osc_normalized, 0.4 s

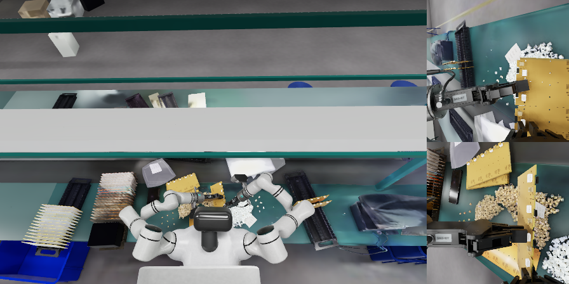R 219 -75 142, -21 57 -79, 27 -74 -61, 6. L 277 -44 159, 23 -75 -61, -2 63 -78, 13. Camera -126 -41 1346, 55 3 -83, 2 -100 -3

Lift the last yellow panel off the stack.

[-0.013, -0.268, 0.023, -0.098, -0.088, 0.245, 1.00, 0.174, 0.292, -0.079, 0.058, 0.232, 0.519, 0.61]
